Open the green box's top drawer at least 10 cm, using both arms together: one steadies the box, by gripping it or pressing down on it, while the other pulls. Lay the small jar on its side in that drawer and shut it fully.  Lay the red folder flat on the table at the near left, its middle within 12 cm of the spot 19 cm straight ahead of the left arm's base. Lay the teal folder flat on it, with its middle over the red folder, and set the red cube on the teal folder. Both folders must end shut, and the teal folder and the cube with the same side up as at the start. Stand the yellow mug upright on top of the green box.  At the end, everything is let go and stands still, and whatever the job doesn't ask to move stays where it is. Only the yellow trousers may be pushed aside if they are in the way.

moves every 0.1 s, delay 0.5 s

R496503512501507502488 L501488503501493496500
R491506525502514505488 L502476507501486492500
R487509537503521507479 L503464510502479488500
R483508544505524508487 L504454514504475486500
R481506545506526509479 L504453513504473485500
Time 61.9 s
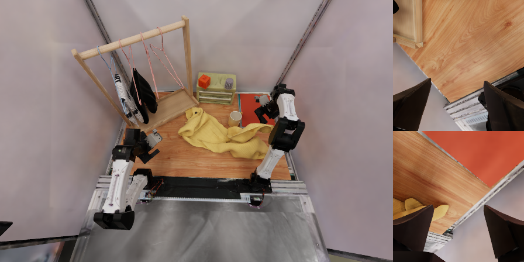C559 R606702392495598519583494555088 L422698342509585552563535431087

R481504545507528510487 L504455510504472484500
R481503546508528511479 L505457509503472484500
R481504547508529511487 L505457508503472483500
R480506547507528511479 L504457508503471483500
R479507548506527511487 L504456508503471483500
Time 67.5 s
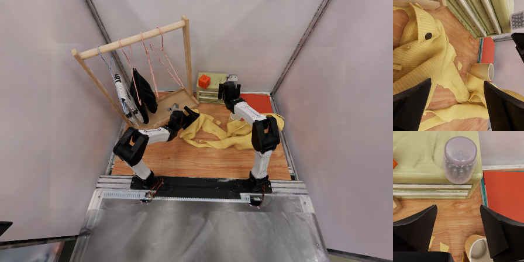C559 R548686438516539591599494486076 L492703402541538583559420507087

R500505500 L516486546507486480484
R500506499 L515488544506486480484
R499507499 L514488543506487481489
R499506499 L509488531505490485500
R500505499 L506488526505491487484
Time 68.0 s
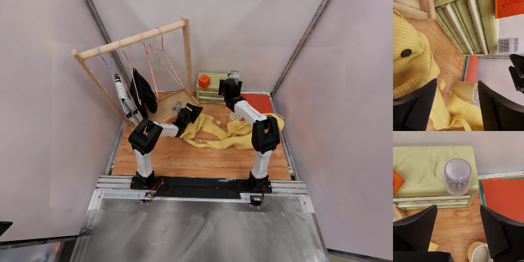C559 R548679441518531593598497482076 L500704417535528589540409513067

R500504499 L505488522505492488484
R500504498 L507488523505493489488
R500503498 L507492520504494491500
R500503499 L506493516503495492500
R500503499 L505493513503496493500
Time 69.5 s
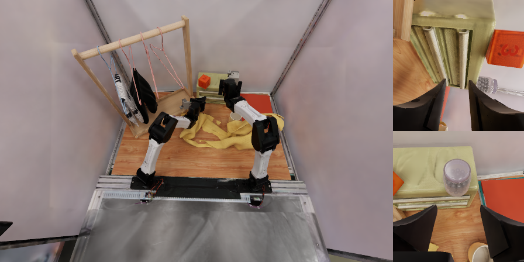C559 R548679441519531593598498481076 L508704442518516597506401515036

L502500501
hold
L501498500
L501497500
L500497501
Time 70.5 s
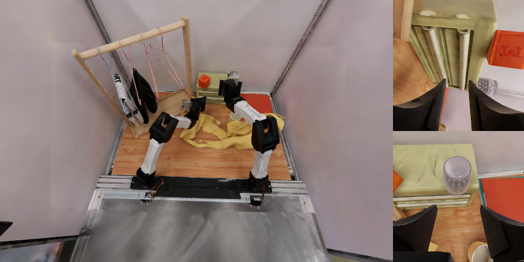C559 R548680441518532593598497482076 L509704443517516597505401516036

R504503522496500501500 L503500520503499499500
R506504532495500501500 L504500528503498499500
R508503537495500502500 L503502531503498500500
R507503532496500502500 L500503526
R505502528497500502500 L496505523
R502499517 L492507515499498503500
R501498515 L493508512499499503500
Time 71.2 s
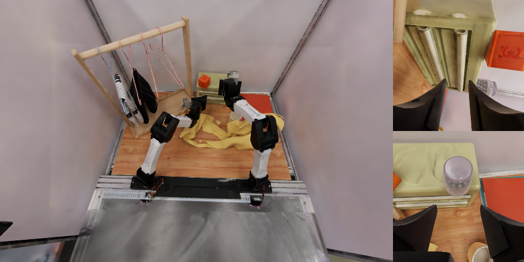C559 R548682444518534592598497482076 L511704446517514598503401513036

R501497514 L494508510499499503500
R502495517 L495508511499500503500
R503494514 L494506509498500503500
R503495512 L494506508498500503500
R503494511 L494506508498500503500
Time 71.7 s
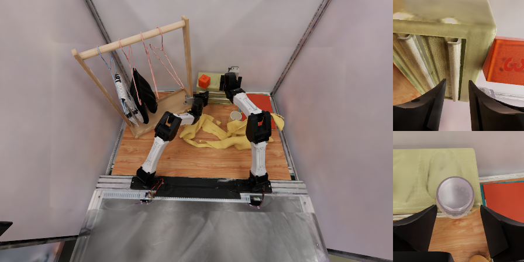C559 R551686454519539590598496481076 L513703454516509598501400509036

R502492513 L495506508498500503500
R502492513 L495508508498500503500
R503493514 L495509508498500503500
R503494511 L494509507498500503500
R502493508 L495508506498500503500
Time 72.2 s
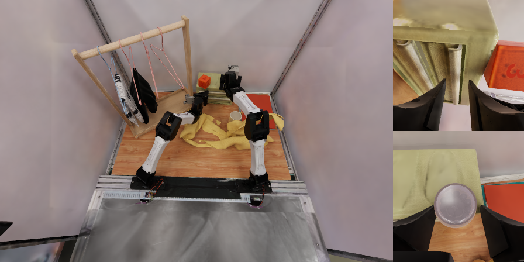C559 R552687458518541590598496482076 L513703456515508598501400508036

R501492505 L495507504498500503500
R501491504 L495506504498500502500
R501490505 L495506504498501502500
R501490505 L495506503498501502500
R501491504 L495506503498501502500
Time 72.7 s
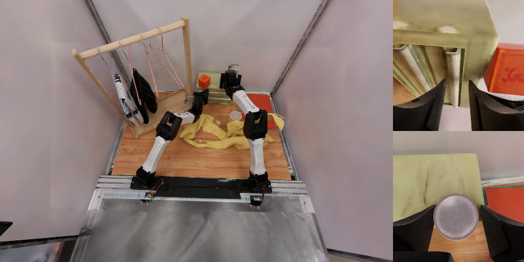C559 R552688461518540590598497482076 L513703458515507599501400507036

R501495502 L497505502
R501499501 L498505501
L498504501
L497504501
L497504501
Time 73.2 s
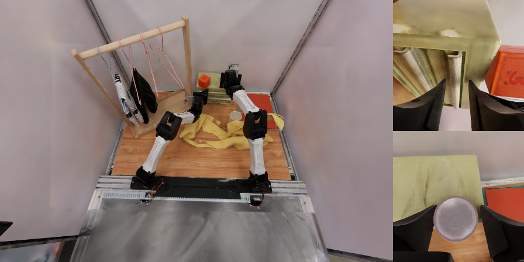C559 R552687462518540590598497482076 L513703458515508599501400508036

L497504501
L497503501
L497503501
L498502501
L498501501
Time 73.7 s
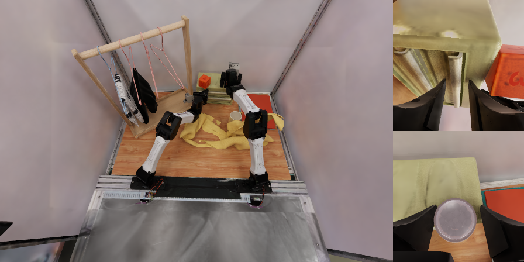C559 R553686462518539590598498481076 L513704458517508598502400508036

L498501501
L498500501
L498500501
hold
hold
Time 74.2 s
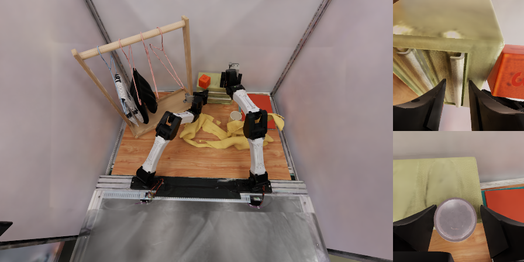C559 R553686463518539590598498481076 L513704458517509598503400509036

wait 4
R498505500
R497510500 L499500502
R496516500 L498500502500499500464
R496523499499500501500 L499500502500499500464
R496523498 L499502501500499500476
R496519498 L499501500500499500484
R496512498 L499501501500499500484
R496512498 L499501500500499500484
R496511497 L498501489
R496512497 L497501477
R497511497 L496501466
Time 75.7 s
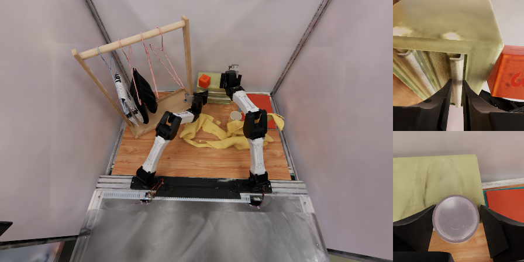C559 R553688463518538591598498481076 L513704459517510598503400509017

R498511496 L495501457
R500510496497500499500 L495501455
R500510495496500499500 L495501455
R500510495496500499500 L494501455
R500510495496500499500 L494500455
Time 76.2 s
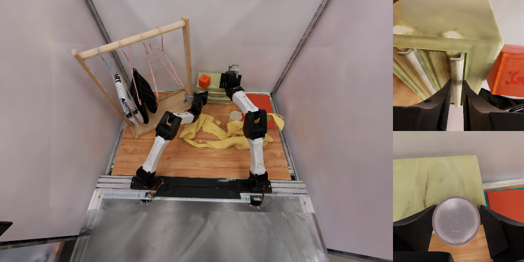C559 R552689464518537591598500481076 L513704457517508598502400508017

R500510495496500499500 L494500455
R500510495496500499500 L494500458
R500510495495500499500 L495500466
R500510495495500499500 L495499476
R500510495495500499500 L496499484
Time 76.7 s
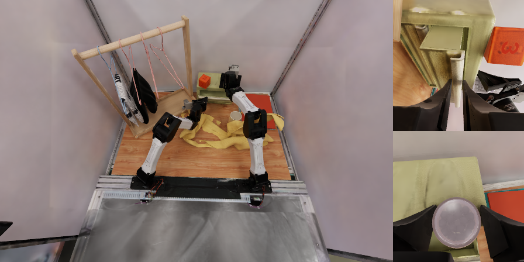C559 R552689464518536592598500480076 L511704443517508598502400508016

R500508496496500499500 L496499488
R500508496496500499500 L497499489
R500508496496500499500 L497499489
R500508496497500499500 L497499491
R500501496501500499500 L497499494
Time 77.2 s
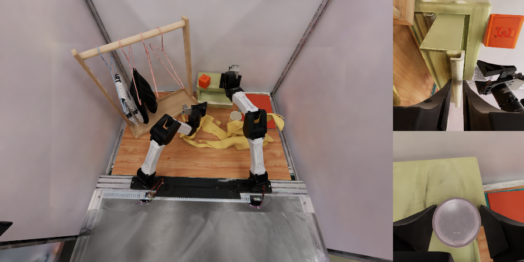C559 R552689464518535592598500480076 L510704433517508598502400508016

R500495496505500498500 L498499498
R500491497508500497500 L498499500
R501488500509500497500
R501485503513500497500
R501482503516500496500
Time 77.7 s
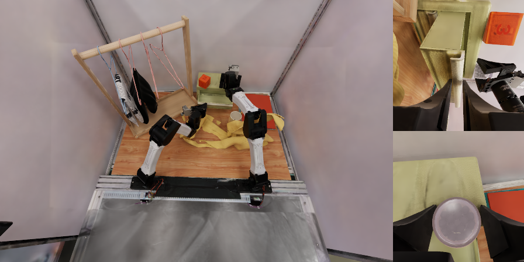C559 R552689464518535592598500480076 L510704430517509598502400508016

R501480503518501496500
R501479504516501496500
R501477505520501496500
R501477504525501494500
R502476504530501493500
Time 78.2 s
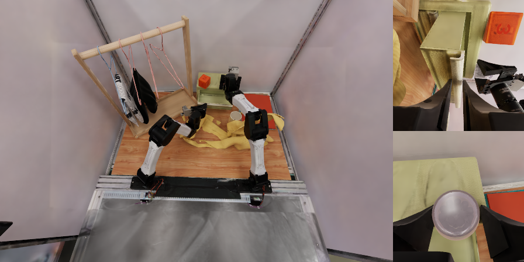C559 R552689462518530594598500481076 L509704429516509598503400509017

R502474505533501493500
R502472505535501493500
R502471506537501493500
R503472504530502494500
R503474501522502495500
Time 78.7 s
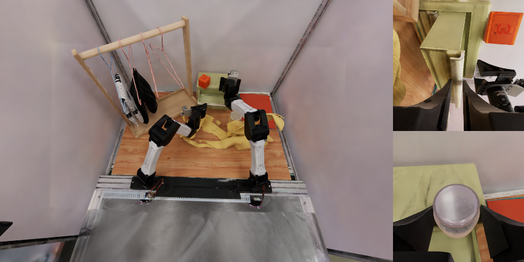C559 R552688462519514597598500481076 L509704429516510598503400509017

R504477499514502496500
R505479499511502497500
R505479499510502498500
R504480500510502498500
R504480500510502499500
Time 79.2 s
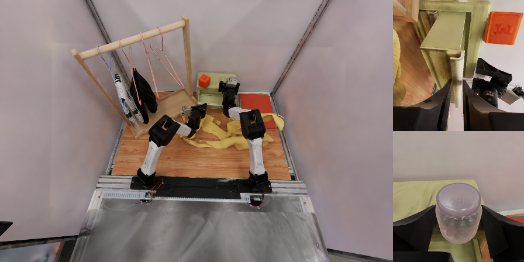C559 R551687463518485597598500482076 L509704429516510598503400509017

R504481500509501500500
R503482500508501501500
R502483500506500501500
R501483500505500502500
R500484500505500502500
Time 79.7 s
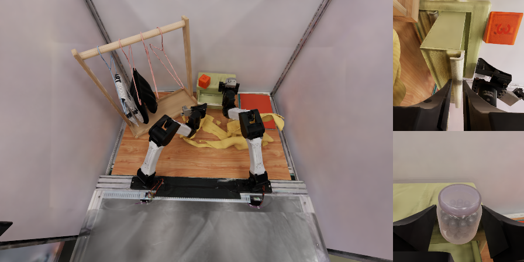C559 R551686463518481596598498481076 L509704429516510598503400509017

R501485500505500503500
R501485500505500503500
R500485500504500503500
R500487500504500502500
R500490499503500502500
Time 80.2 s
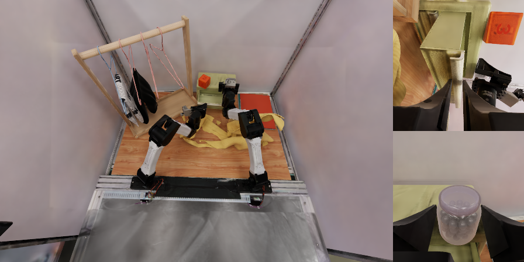C559 R551685463518478596598496481076 L509704429516510598503400509017

R500493499
R500496499
R500497499
R500498499
R500498499
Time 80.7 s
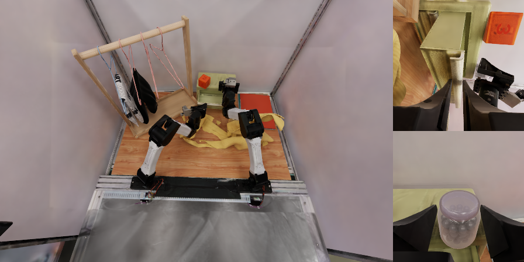C559 R551683463518475595598497481076 L509704429516510598503400509017

R500498499
R500498499
R500498499
R500498499
R500498499
hold
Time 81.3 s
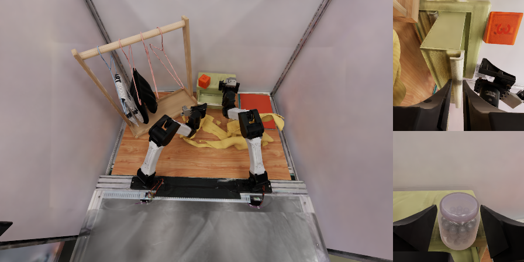C559 R551682463518474595598498481076 L509704429516510598503400509017

hold
R499498496
R499498493
R499498491
R500498489
R499494488
R497492488
R496491490
R496492493
R497494495501499500460
R498496496500499499460
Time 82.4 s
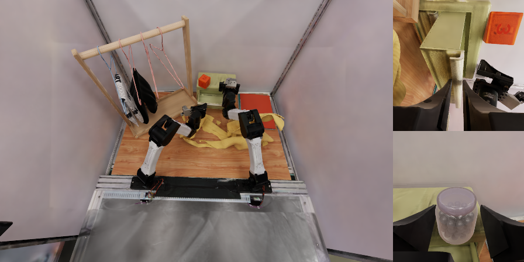C559 R552684462519475595598498480076 L509704429516510598503400509017

R498497496500499499460
R498497496500499499460
R498497497500500499460
R498497498500500499460
R498497499
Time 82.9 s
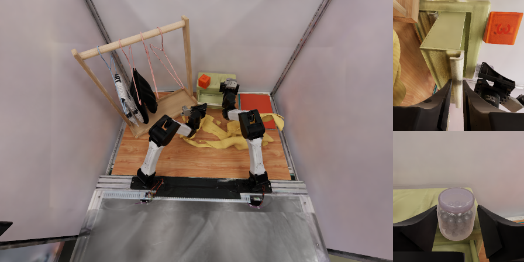C559 R552683460519474595598499480061 L509704429516510598503400509017

R498497499
R500497500
R501497500
R501498500
hold
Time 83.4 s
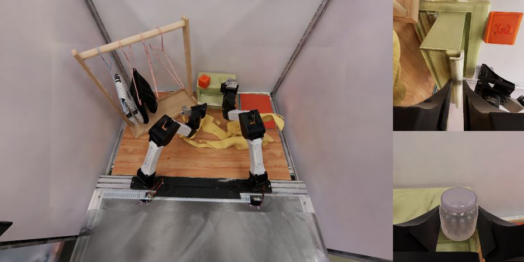C559 R552683459519475595598499480056 L509704429516510598503400509017

hold
hold
hold
R500492498499500501490
R499485495498499501490
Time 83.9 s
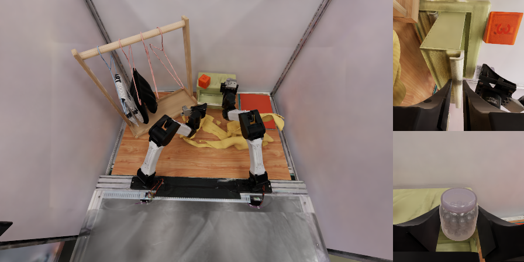C559 R551682459519474595598499480056 L509704429516510598503400509017

R492486488491498502490
R486490482485496503490
R479500479478495504490
R475512478473494505490
R477525479469495505490
R480536480466496504490
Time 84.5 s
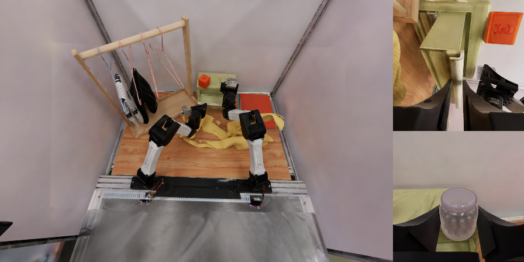C559 R551680458519476595598498480056 L509704429516510598503400509017

R484539484465497504490
R486535487466498504490
R489532489467498505490
R491532490468499505490
R494538492467499505490
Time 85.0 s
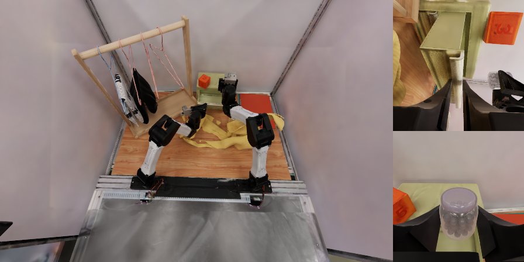C559 R544673450513497599599498487056 L509704429516510598503400509017

R496549494466500504490
R498563495464501503490
R502574494462501502490
R506574492464502501490
R507568491468502501490
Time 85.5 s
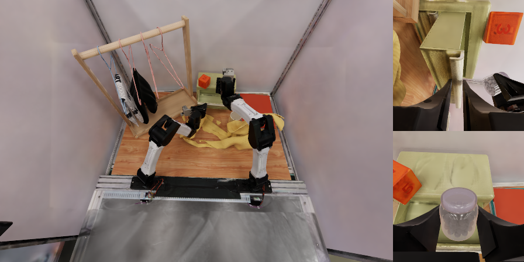C559 R540677445509530595600498491056 L509704429516510598503400509017

R506560490475503501490
R504553491481502501490
R503548493486502501490
R503538498490503501490
R504536501492503501490
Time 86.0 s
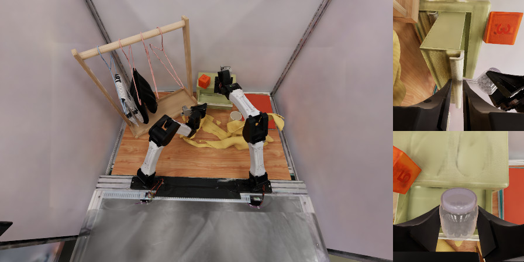C559 R537686445506558581600499493056 L509704429516510598503400509017

R504539501492503500490
R504540501492503500490
R505541501492503500490
R505543501491503500490
R505544501491503500490
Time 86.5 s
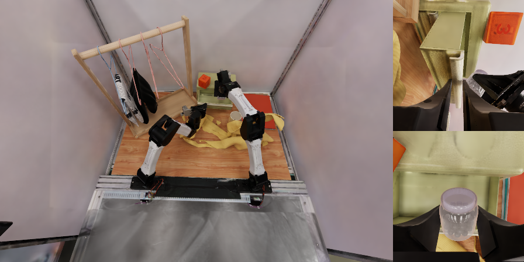C559 R537694442505570572600499494056 L509704429516510598503400509017

R505541502492503500490
R506537501493503500490
R506533501493503500490
R505532501494503500490
R505530502495503500490
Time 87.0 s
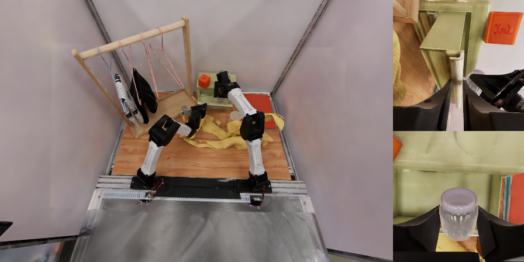C559 R537697442505571570600499494056 L509704429516510598503400509017

R505530502495503500490
R505528502495503500490
R504522503496502500490
R501510502
R499498501
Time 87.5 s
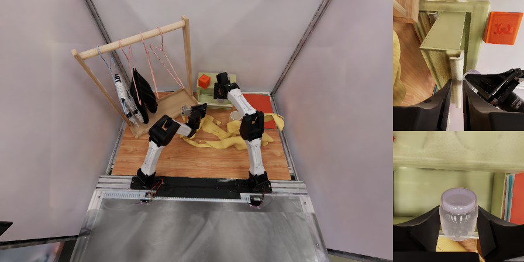C559 R537699442505572569600499494056 L509704429516510598503400509017

R497490501
R497490501
R497490501
R498490501
R498490501
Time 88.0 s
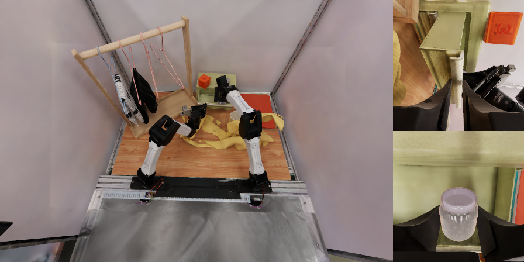C559 R539709442507577564600498491056 L509704429516510598503400509017

R498490501
R498491501
R499492500
R500495499
R501496499
R501496499
R501496499
R500497499
R501496499
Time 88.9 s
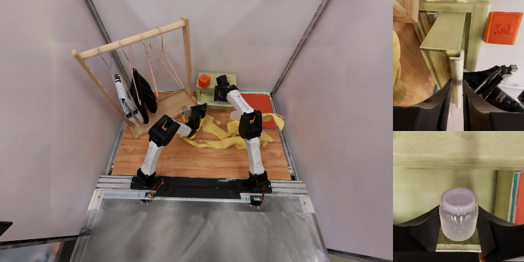C559 R539708443507576565600499491056 L509704429516510598504400509017

R501497499
R501497499
R500498499
hold
R500502499
R501503499
R501503499
R501503500
R500503500
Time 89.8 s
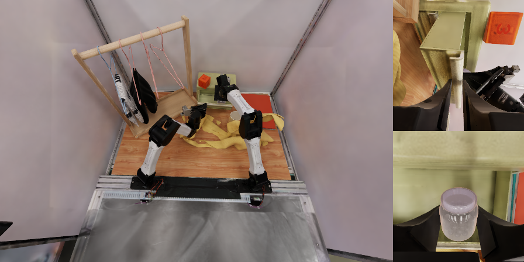C559 R539706443506575565600499491056 L509704429516510598503400509017

R500506502500500500508
R500509504
R501509504
R500511506
R500513508
R499513508
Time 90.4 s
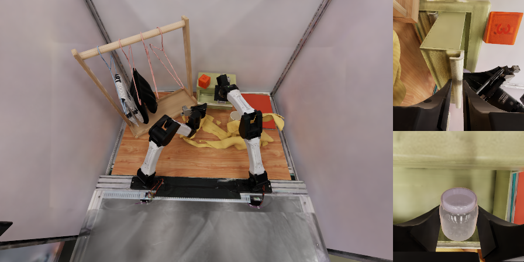C559 R539706442506576565600499491056 L509704429516510598503400509017

R500515511
R500517513
R500518514
R501523511
R502527508497500499500
R503527506496500499500
R503525506497500499500
R503524506497500499516
R503523504497500499516
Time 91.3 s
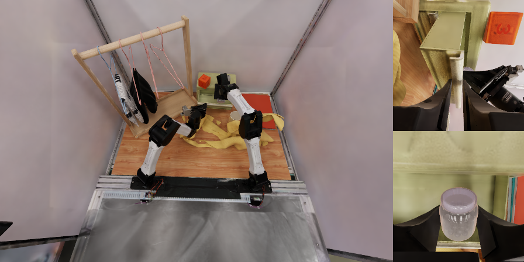C559 R538704444506574567600501491056 L509704429516510598503400509017

R502516503498500499513
R500507502
R498500501
R498497501
R498497501
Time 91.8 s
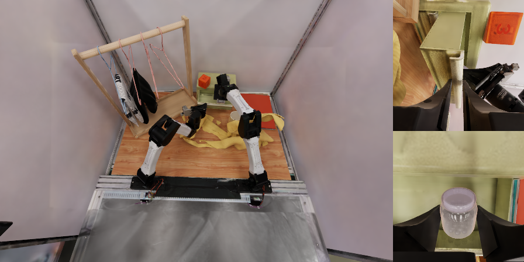C559 R539708445506575566600500491064 L509704429516510598503400509017

R499498500
hold
R499501498
R499502498
R499502498
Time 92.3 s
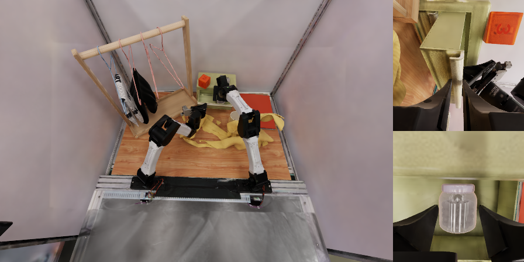C559 R539711446507576565600499491071 L509704429516510598503400509017

R499502498
R500502498
R501501498
R501502498
R500502498
R500502498
R501502499
R501502499
R501487496503500499500
R500472492506500499500
R501466492507500499500
R501441494513500500500
R500427495516500500500
R501431495516501500500
R506433492514501500500
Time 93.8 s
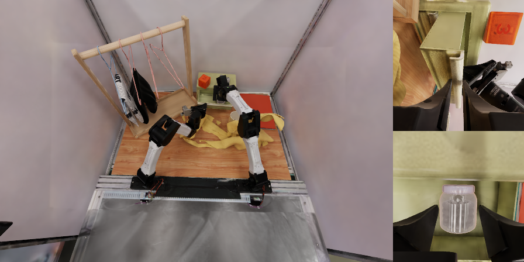C559 R540712446507576565600499491071 L509704429516510598503400509017

R511439488512501499500
R515443482509501499500
R523446480507502500500 L501500510
R529448478505502501500 L502500521
R532455477 L503500527
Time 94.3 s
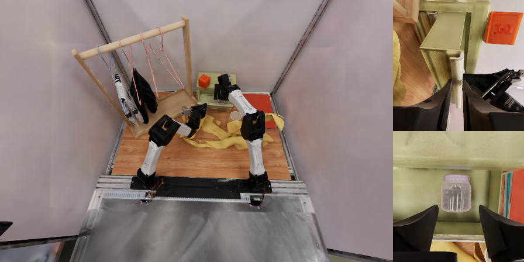C559 R540700442506571570600499492071 L509704429516510598503400509017

R541470477498501502477 L504500531
R545483477494499504477 L503500530
R546493477491498506483 L504501530
R546498476489497507481 L504501530
R543498475489497508482 L504501530
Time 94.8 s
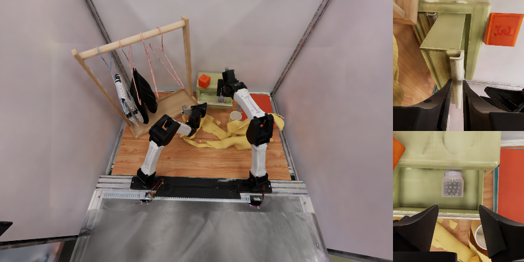C559 R544684436506566575600501492071 L510704432515510598503400509017

R539497475490496508487 L504501529
R526494478493495507500 L503501521
R526495478493495507481 L503501519
R527496477493495508481 L503502518
R532497476492495509486 L503501522
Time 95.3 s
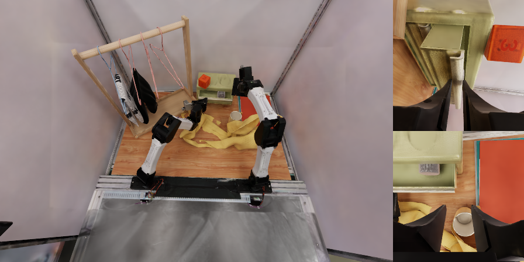C559 R562681430505572570599505488038 L511704443515509598503400509017

R527495480494496507500 L503502517
R526498480493495507500 L503502513
R523501481493494508500 L502502511
R527505480492493510500 L503502513
R522506485493495508500 L502502511
